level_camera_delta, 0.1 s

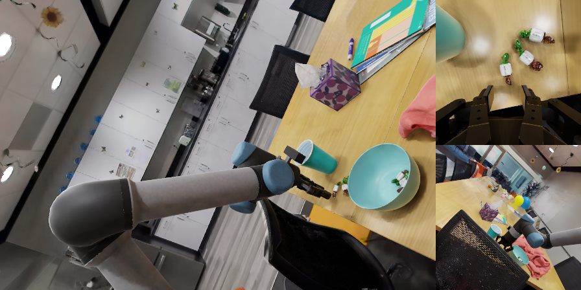R -298 519 689, 0 100 0, 24 0 -97, 38. Camera 568, -40 21 90, 46 89 0

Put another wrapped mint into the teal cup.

R501495501500516499501
